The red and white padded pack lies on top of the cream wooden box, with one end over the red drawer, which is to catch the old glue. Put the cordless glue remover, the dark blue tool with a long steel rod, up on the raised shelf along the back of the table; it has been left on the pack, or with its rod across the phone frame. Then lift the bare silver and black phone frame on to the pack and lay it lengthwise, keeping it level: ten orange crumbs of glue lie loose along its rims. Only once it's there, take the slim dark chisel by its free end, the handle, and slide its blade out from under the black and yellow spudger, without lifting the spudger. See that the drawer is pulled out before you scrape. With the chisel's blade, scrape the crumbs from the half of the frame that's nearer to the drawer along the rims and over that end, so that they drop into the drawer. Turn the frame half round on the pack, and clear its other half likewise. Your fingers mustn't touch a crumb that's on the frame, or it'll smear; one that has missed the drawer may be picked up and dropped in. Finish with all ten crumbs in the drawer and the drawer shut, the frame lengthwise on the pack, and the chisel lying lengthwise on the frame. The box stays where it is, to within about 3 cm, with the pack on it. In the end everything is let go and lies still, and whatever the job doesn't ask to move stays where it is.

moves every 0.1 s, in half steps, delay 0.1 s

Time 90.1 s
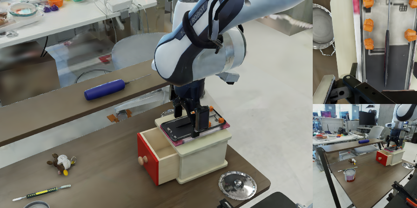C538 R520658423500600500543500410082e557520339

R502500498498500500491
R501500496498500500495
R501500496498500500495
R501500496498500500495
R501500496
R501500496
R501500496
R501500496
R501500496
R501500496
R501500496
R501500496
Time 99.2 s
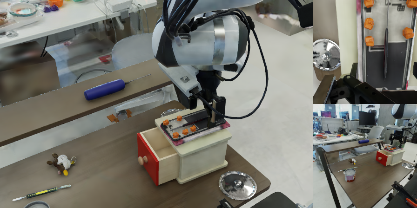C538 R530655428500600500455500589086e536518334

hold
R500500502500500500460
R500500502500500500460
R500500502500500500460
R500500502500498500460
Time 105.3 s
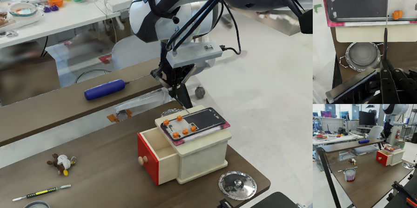C538 R511648447499600501410500456002e541530344

hold
R499510496
R499520496
R499526496
R498526498
R496522501
R492516503
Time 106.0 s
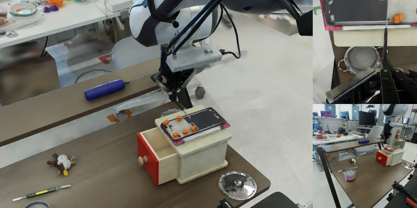C538 R512651446500600499410499456002e541531344

R486510502
R478504501
R469502497
R460502492
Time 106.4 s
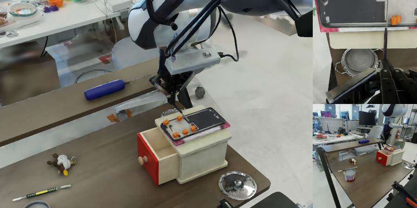C538 R510653445499600498411498455002e540531344

R455502487506502499498
R453502483506504499498
R452502481506504499498
R456502479506504499498
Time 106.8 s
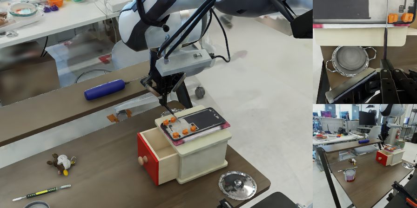C538 R504653443499600498411498454002e538531344

R458502478506504499498
R462502476506506499498
R464502477506506499498
R466502477506506499498
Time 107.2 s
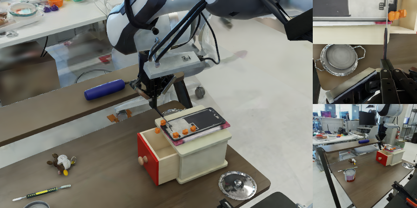C538 R498653441499600498411498454002e535531343

R479500483506504499498
R490496487506504499498
R512496496506504499498
R525494502506506499498
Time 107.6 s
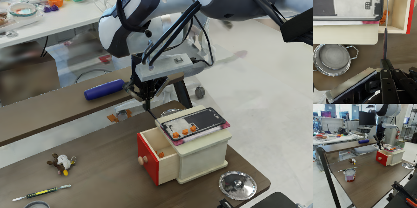C538 R493653439499600498411499454002e534531343

R551494512506506499498
R574494521506504501498
R587494527506504501498
R594492530
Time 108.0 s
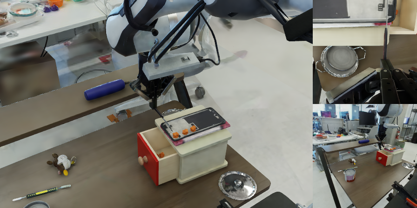C538 R500653441500600498411499455002e536531343

R578492522
R559490517
R542490508
R533488501
